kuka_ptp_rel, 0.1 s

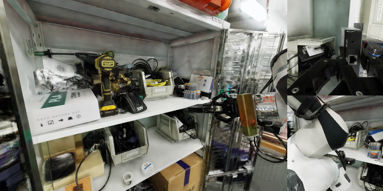R joints 8 -11 -24 -144 129 146 -59, 579 -105 322, 93 20 -29, 28 7 96, 28. Camera 265 396 490, 86 -46 -21, -47 -88 1

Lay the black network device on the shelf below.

PTP_REL {A1 0.26, A2 4.17, A3 -0.16, A4 0.97, A5 -0.11, A6 -2.73, A7 0.02}
GRIP(0.4)
